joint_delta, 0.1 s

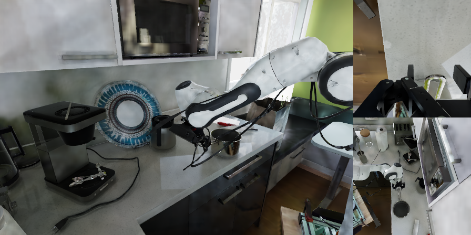R joints -9 11 -5 -109 -20 115 111, 550 -212 104, -16 -30 -94, 90 -44 -1, 58. Camera 323 539 561, 40 -84 -36, -90 -43 0

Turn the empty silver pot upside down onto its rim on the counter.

R498502497488484517493501
